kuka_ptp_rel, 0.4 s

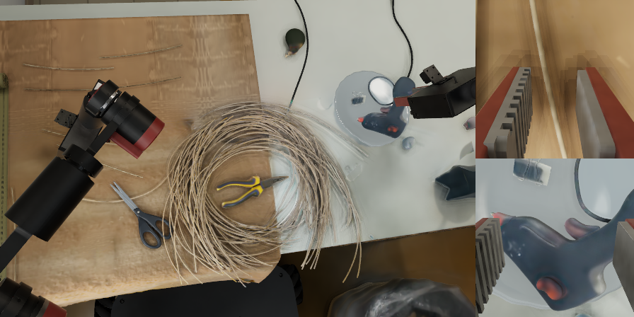R joints 152 -59 -102 -64 40 103 -22, 562 -442 127, 35 13 -93, 37 -93 1, 43. L joints -139 -108 133 -39 -3 92 -101, 573 239 22, 16 30 -94, 87 -49 -1, 17. Camera 292 71 792, 25 -18 -95, -14 -98 15

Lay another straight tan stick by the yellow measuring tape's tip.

R: GRIP(42.8)
L: PTP_REL {A1 0.29, A2 -0.01, A3 0.11, A4 0.34, A5 0.12, A6 -0.56, A7 -0.15}
L: GRIP(18.0)
